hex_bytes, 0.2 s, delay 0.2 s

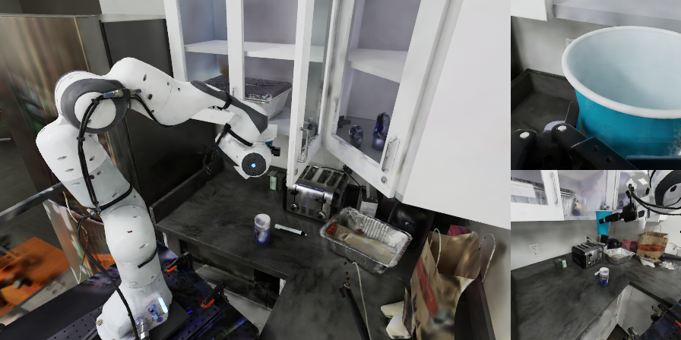R 26 487 1038, 9 29 95, 100 0 -9, 81. Camera 943, 0 49 87, 100 0 0

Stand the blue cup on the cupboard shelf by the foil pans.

A038DF8517407FE83E13C
